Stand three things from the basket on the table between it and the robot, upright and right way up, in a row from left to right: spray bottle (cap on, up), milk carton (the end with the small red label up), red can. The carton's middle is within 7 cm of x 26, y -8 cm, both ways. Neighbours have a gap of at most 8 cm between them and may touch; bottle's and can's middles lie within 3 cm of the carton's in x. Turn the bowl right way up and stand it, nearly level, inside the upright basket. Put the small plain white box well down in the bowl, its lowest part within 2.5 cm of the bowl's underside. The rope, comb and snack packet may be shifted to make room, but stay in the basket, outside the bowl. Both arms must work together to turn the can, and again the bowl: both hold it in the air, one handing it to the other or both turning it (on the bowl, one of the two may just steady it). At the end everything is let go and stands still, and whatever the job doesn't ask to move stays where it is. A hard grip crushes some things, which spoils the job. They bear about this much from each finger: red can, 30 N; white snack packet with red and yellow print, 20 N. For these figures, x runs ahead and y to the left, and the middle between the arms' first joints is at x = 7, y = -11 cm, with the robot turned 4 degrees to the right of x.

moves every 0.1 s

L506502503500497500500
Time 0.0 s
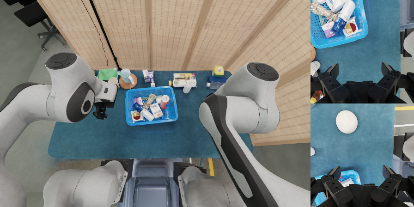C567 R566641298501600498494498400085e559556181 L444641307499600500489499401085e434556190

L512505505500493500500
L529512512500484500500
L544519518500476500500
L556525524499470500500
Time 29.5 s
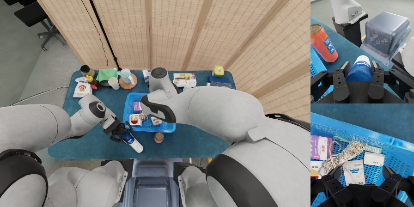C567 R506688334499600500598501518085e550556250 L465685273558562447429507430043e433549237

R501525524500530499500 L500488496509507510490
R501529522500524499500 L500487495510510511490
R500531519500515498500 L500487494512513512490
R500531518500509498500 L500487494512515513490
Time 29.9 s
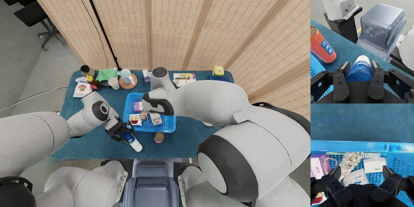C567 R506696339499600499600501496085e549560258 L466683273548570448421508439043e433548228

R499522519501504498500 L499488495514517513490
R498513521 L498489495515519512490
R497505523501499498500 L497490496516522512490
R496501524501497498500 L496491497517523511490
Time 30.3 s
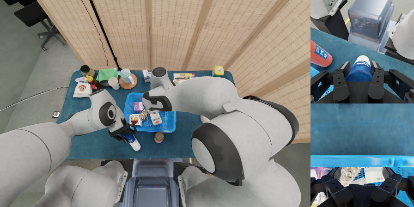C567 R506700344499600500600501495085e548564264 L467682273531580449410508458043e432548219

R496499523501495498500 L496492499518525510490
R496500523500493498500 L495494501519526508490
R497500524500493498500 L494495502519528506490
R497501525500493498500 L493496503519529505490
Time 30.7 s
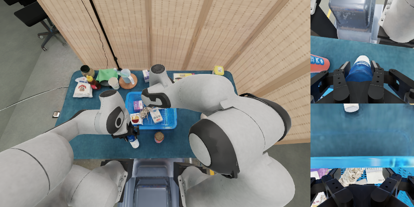C567 R504700349499600501600501500085e547566266 L468681273514589457401508485043e431549212

R497501526500493498500 L492497504519528504490
R498501526499492498500 L492497506518528503490
R499501525499493498500 L492497507517526501490
R499501524499493498500 L491497507515524500490
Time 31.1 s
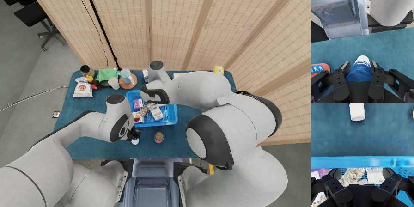C567 R503700355499600501600501507085e547568269 L468681275503595468401508513043e429551206

R500501520499495498500 L491498507514521500490
R501502517500496498500 L492498507512519500490
R503502513 L492498506510514501490
R503502509 L493497505509510501490
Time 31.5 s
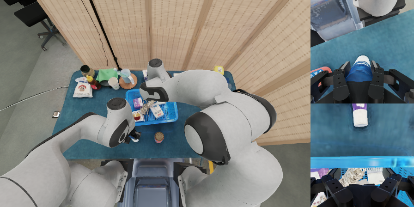C567 R502700358499600501599501510085e546570271 L467682276501597476405508531043e427552203

R504501507 L493497504507506502490
R504501507 L493497504506504502490
R504498505 L493499503505502502490
R505494503 L493500503504501502490
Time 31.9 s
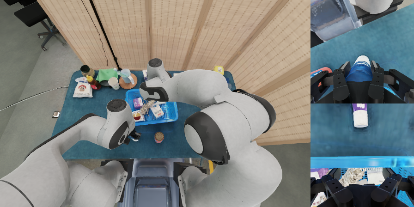C567 R502700358499600501599501511085e546570271 L467682276500598478407508535043e426552202

R505485496 L493500503504501502490
R506475489499499499500 L493500503504500502490
R507468474499493499500 L494499503503500503490
R508462460499487499500 L494498503503500503490
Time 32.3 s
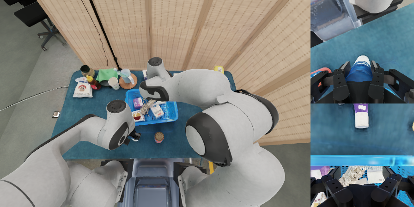C567 R502697358499600501599501514085e547568269 L467683276500598479407508535043e426552202

R510463441499480498500 L494498503503500503490
R512467427499475498500 L494498503503500503490
R514472426499476498500 L495498503503500502490e504503490
R515476430499478499500 L495497503503499502490e504503490
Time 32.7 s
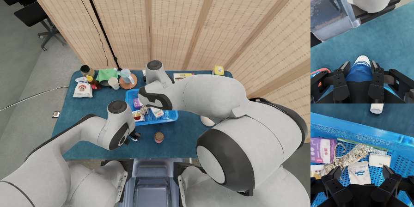C567 R501689343499600500593501537085e549561259 L467683277499598480407506537043e426552201

R515481445500483499500 L495498502
R515485458501488499500 L496498501
R513489472501493499500 L497499500
R511493481501497500500
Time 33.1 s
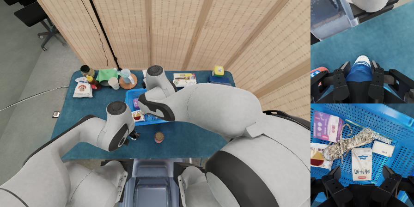C567 R503686334501600499587500549085e550556251 L466682277498598482407505536043e427553199

R509495487
R507496490
R506496490
R506496490
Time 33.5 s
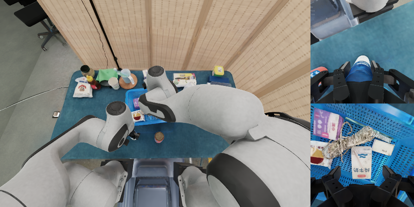C567 R504686333500600499587500549085e551555249 L465682277498598482407504536043e427553198

R505496491
R505496493
R503497496
R501498499
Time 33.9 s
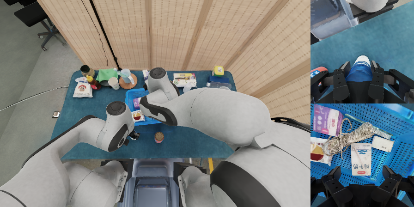C567 R505685330500600500587500549085e551554247 L465682277498598482407504536043e427553198

hold
R498501502
R498502502
R498502502
R498502502
R498502502
R498502502
R498502502
R498502502
R498502502
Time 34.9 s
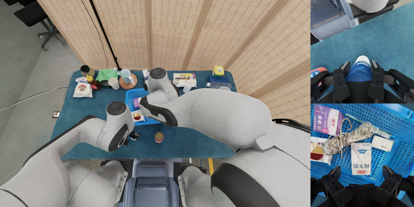C567 R505685330500600500587500549085e551554246 L465683277498598482407505535043e427553199

R498502502
R499501502
R499500502
hold
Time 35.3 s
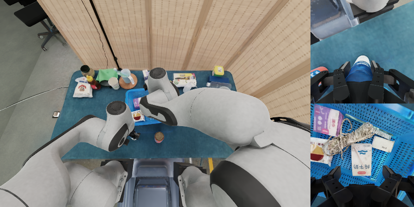C567 R505685331500600500587500549085e551554247 L466682277498598482407505535043e427553199

hold
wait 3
R501504499 L500501500
R501509499 L500503500
R501522498 L500503500499500500533
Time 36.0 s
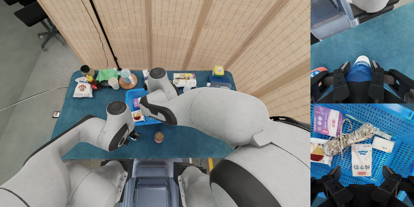C567 R505686331500600499587501549085e551555248 L466683277498598481407505535043e427553199

R501534498 L500502500500500500533
R502546498 L501501501500500499533
R503554497501502499500 L500501501500500499526
R503551496 L500502500500500500517
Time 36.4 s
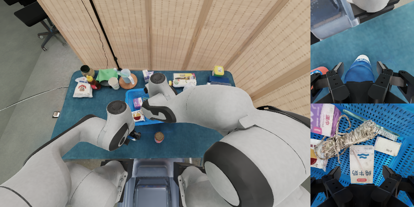C567 R505697331499600499587501549085e551558255 L466682277498598481406505535071e427553200

R502546496 L499502499500501500509
R501534497 L499502500
R500525498
R500515499
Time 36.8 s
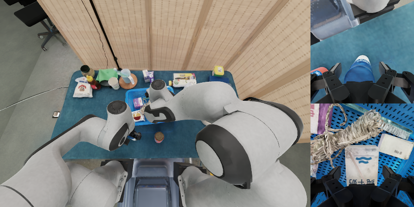C567 R505708329499600498587502549085e550563263 L466683277498598481407505535076e427553200

R500508501
R500503501
hold
R500500502502501499460
